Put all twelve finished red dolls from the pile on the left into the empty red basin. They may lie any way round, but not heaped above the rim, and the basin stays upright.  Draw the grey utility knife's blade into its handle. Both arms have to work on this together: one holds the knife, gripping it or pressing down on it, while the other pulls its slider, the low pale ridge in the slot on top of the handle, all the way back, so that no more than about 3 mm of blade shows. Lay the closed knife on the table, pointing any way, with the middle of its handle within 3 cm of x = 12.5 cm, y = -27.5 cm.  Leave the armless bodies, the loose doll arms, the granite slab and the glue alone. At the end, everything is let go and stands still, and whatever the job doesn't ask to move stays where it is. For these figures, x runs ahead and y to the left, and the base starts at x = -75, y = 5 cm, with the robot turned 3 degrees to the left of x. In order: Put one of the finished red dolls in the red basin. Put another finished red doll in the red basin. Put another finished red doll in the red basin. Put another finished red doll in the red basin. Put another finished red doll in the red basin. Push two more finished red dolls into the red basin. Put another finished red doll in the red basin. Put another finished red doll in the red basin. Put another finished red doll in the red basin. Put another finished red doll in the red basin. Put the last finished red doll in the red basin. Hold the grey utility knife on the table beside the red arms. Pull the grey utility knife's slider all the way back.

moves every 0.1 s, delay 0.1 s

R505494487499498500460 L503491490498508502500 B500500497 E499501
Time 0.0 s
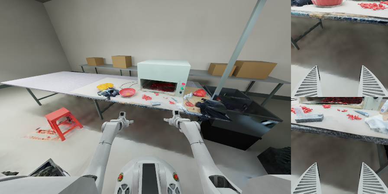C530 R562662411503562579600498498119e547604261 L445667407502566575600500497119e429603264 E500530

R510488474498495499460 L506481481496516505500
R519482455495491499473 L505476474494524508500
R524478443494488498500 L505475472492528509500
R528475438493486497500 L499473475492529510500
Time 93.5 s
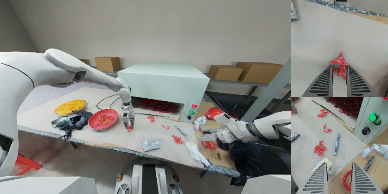C529 R598626341466582547580499560072e623574225 L469645372500600496400500498040e439505323 E500530

L500500500500500500491
L500500500500500500495
L500500500500500500495
L500493500500500500495
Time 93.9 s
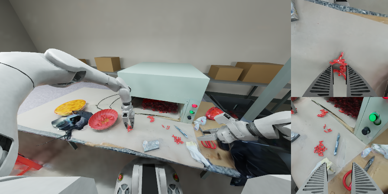C529 R598626341466582547580499560072e623574225 L469646372500600496400500498038e439505323 E500530

L500486500500500500505
L500473499
L500465500
L500467501
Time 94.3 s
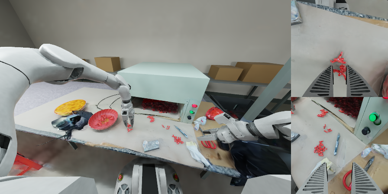C529 R598626341466582547580499560072e623574225 L468639372500600496400500498038e438501321 E500530

L501472501
L501483500
L501493500
L501498499
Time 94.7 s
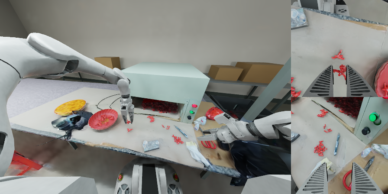C529 R598626341466582547580499560072e623574225 L468631373500600497400500498038e437496320 E500530

L501498498
L501498498
L501498499
hold
hold
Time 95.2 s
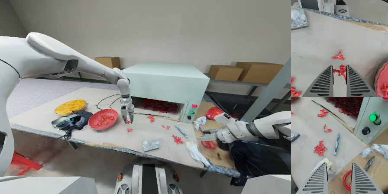C529 R598626341466582547580499560072e623574225 L468630372500600496400500498038e436496319 E500530

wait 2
L488494504499491498500
L475488509498482497500
L458485517497469497500
L451484521496460495500
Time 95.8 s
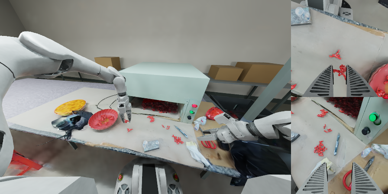C529 R598626341466582547580499560072e623574225 L462627374505600493402503480038e432496318 E500530

L448490522496457495500
L450495520496456495500
L451500518495456495500
L450502517495456495500
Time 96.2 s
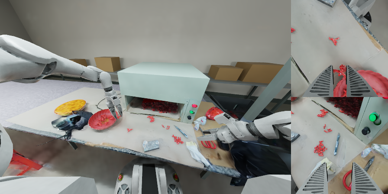C529 R598626341466582547580499560072e623574225 L443623381518598493432507428038e422499315 E500530

L449508516495456496500
L448512515494456496500
L456529511494459496500
L466544509495462496500
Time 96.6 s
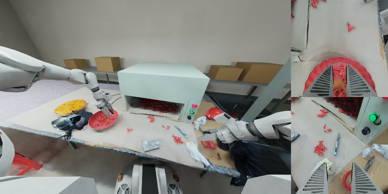C529 R598626341466582547580499560072e623574225 L424626387528596500487504401038e415505313 E500530

L480541503497477498500
L488533499498491500500
L496517500499498500524e507514506
L499507500500500500524
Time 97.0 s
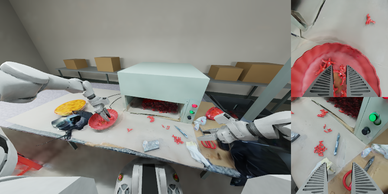C529 R598626341466582547580499560072e623574225 L417639389530595505515500401042e414513314 E500530

L502486499500501500515
L504470499500501500500
L523466489501511503500
L540469479502521506500
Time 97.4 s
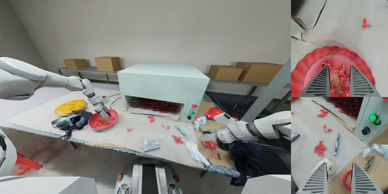C529 R598626341466582547580499560072e623574225 L419633387530595503512500401060e414509313 E500530

L555478476503528506500
L559490474503531507500
L561501471502531507495e528475506
L560507471502530507495e533480509
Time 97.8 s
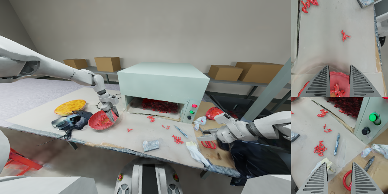C529 R598626341466582547580499560072e623574225 L441627377522598496474502404059e417495310 E500530

L547508478502522506494
L535507484501514504500
L516504494501507503500
L505502499501503501500
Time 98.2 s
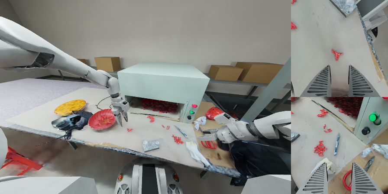C529 R598626341466582547580499560072e623574225 L459629368514599492449500414053e426490313 E500530

L499501502
L499501502
L499501502
L499500502
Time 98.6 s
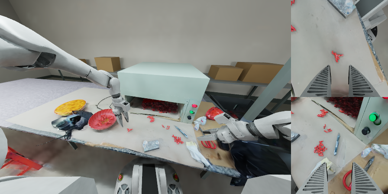C529 R598626341466582547580499560072e623574225 L460630368513599492448500415053e427490313 E500530

hold
hold
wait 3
L507512497
L514524493
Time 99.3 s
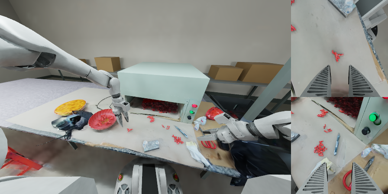C529 R598626341466582547580499560072e623574225 L460630369513599493448501415053e427490314 E500530

L512533490
L508534492
L503528494
L501521497
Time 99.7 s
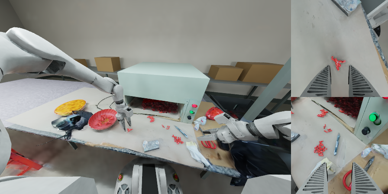C529 R598626341466582547580499560072e623574225 L464641366513599493448501415053e430495317 E500530

L500511499500500500495
L500504500500500500495
L500501500500499501491
L499501500500499501491
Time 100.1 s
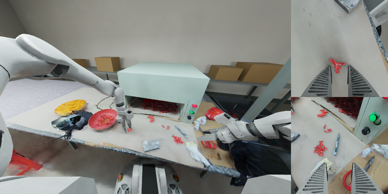C529 R598626341466582547580499560072e623574225 L464645366513599493448501415046e431498318 E500530

L501501499499500500491
L501500499499500499491
L501500498499500500491
L500500498500500500491
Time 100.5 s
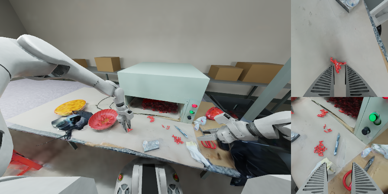C529 R598626341466582547580499560072e623574225 L464645366513599493448501415031e431498318 E500530

L500500499500500500491
L499500500500500500491
L498500501500499500491
L499500500500500500491
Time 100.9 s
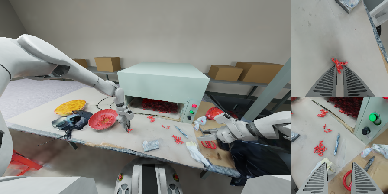C529 R598626341466582547580499560072e623574225 L465646366513599493448501415016e431498318 E500530

L499500500500500500493
L499500500500500500494
L499500500500500500495
L499500500500500500495
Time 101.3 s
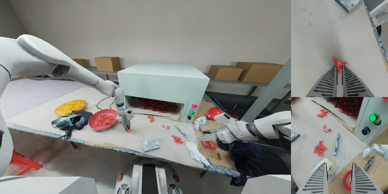C529 R598626341466582547580499560072e623574225 L465645366513599493448501415014e431498318 E500530

L500493500500500500505
L500485500
L501474499
L501467500
L501468501
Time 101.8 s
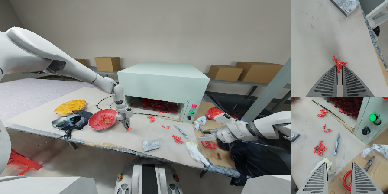C529 R598626341466582547580499560072e623574225 L464639366513599492448500415014e430494316 E500530

L501473501
L501485501
L500494501
hold
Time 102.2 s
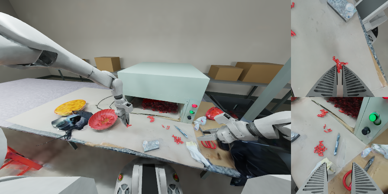C529 R598626341466582547580499560072e623574225 L464630366513599493448501415014e428489313 E500530

hold
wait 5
L490495506500495499500
L479489512500490498500
L461486523501480496500
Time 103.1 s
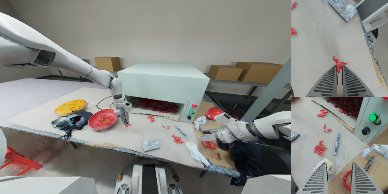C529 R598626341466582547580499560072e623574225 L462629367514599493451501413014e426488312 E500530

L451484529501472494500
L444489533501465493500
L443494534502462492500
Re504494498 L440498533502461492500
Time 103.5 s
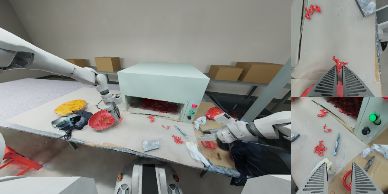C529 R598626341466582547580499560072e623574225 L443624377525597501491504400014e415490307 E500530

Re505493498 L440499533501460492500
L440505532500461493500
L441509531501464493500
L453526523501471495500
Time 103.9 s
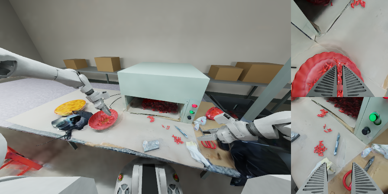C529 R598626341466582547580499560072e624573224 L420624389531593519545503411014e407497304 E500530

L464540515500476496500
L479539505499487498500
L487531500499495500500
Re504493499 L497515502500499500528
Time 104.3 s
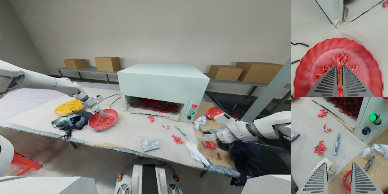C529 R598626341466582547580499560072e624573224 L408636394529592527568500427014e405506306 E500530

Re504493498 L500505502500500500528
L504485502501501500517
L507470500
L527468494
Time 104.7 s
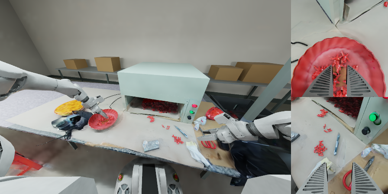C529 R598626341466582547580499560072e625571224 L409635394530592527568499427039e405506305 E500530

L547473490501502501500
L562483487501504500500
L565493485501504500500e498490493
Re504493498 L567497484500505499495e500495498
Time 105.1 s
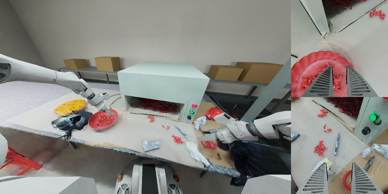C529 R598626341466582547580499560072e625571224 L429627390530592527566501425039e404497301 E500530

Re505492498 L565501482500504499495
R501501499 L565504481500504500491
R500500500 L567502481500506500491
L567502481500506500491
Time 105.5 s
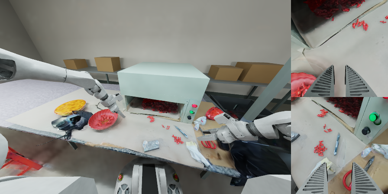C529 R598626341466582547580499560072e626569223 L456626384533591526562500421029e406494302 E500530

L566503481500506500491
L566504480500506501491
L566504481500506501491
Re504493498 L567504480500506500492
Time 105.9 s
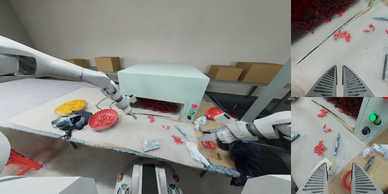C529 R598626341466582547580499560072e626569223 L483625378535590524556500417014e415493308 E500530

Re504492498 L567504480500506500494
R500501498 L568504481500505500500
L569503482501505500500
R491505508502502501464 L568503483501505500500
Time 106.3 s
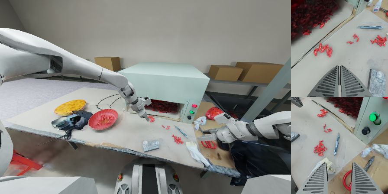C529 R598626341466582547580499560072e626568223 L510625371537590522551500414004e428493316 E500530

R482510517504505502464 L569503482501505499500
R472512524507508505484 L568506483501505499500
R469512530509510505500 L567509483500504500500
R472510526508509505500e479526501 L554509486
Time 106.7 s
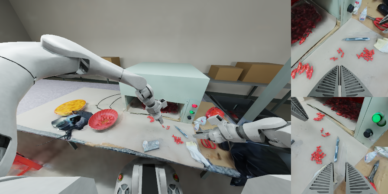C529 R591632348468577554585498553034e621575223 L537626365539590520546500411004e445496321 E500530

R477506522506506504500e485517502 L540509489501502500500
R487503512503503502500 L520506494
R494498505 L508502498
R498498501 L503500501
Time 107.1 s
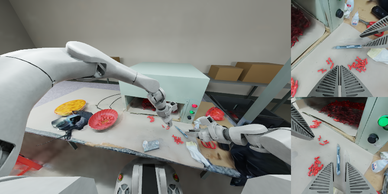C529 R584635355469572562589498546035e615583224 L550629361539590519544500410004e457499322 E500530

R498500499 L503499502
R498500499 L503499502
L503499502
L502499501
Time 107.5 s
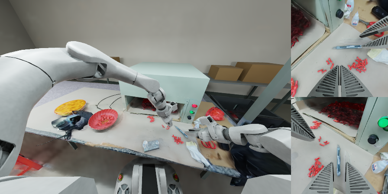C529 R583634355469572562589499546035e615583224 L550629362539590520544500410004e457499322 E500530

hold
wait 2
R500512499
R500523498
R502524498
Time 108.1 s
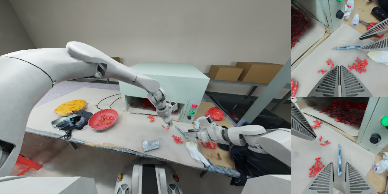C529 R582637355468572562588499547035e615583223 L550629362540590520544501410004e457499322 E500530

R503520499
R503516500
R503514501
R503508501500500500465
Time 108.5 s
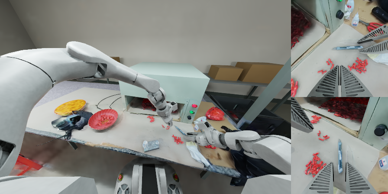C529 R582644354468572562588499547035e614583221 L551629362540590520544501410004e457499322 E500530

R503503501500500499465
R502501500500500499486
R502501500500500499488
R502500500500500500488
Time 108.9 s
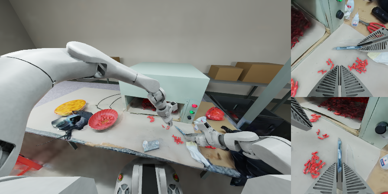C529 R582646354468572561588500547013e614583221 L551629362540590520544501410004e457499322 E500530

R502500500500500500488
R502490500
R502478501
R498482501
R497492501
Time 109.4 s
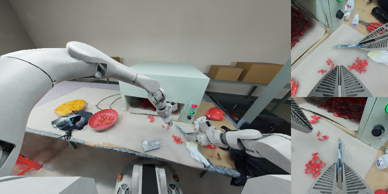C529 R583642354469573561589499546013e614583221 L551629362540590520544501410004e457499322 E500530

R498497501
R499497501
R499497501
R499497501
R499498501
R499498501
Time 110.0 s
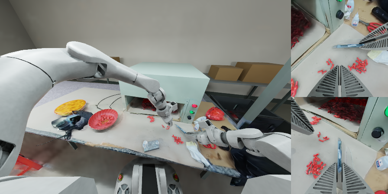C529 R583641354468572561589499547013e614583222 L551629362540590520544501410004e457499322 E500530

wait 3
R493500512
R486500524500502500490
R488505523 L511507506
R494507518 L521514512
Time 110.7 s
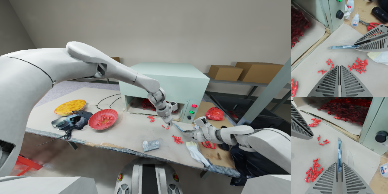C529 R579641359469572561589500546013e613586227 L551629362540590520544501410004e458500322 E500530

R498512508 L525517512
R502513504 L524518511
R502509501 L513512505
R502505499e503496497 L503506500
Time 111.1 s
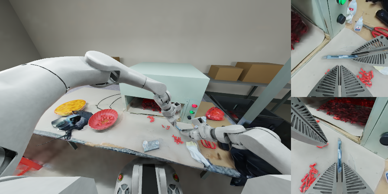C529 R578644363469572562589500545013e612587230 L561634368540589520544500410004e468505322 E500530

R502504498e503496497 L497502500
R500505497 L497502501
R500505497 L497502501
R500504498 L497502501
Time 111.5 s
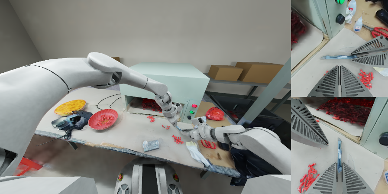C529 R578644363469572562589499545013e613587230 L561635367540589520544500410004e469506322 E500530

R500503498 L498502500
R500502499 L498501500
hold
hold
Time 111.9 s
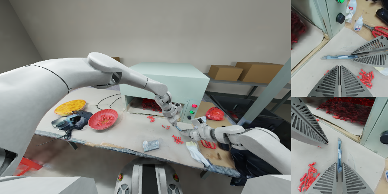C529 R578645362469572562589500545013e613587230 L561635367540590520544500410004e470506322 E500530

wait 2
L508503505500500500496
L517507510
L522512511
L523515510
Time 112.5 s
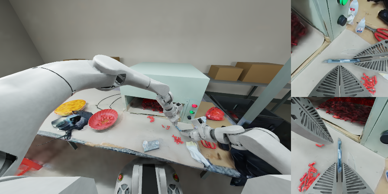C529 R578645362469572562589499545013e613587230 L565637371540589520544501410000e474509321 E500530

L516514505
L508513499
L502511498
L502509499
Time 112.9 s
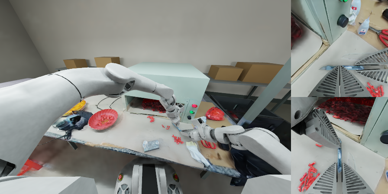C529 R578645362469572562589499545013e613587230 L569642373539590520544501410000e481514319 E500530

L505505496
L506502491e496507503
L507501487e494506503
L507502484
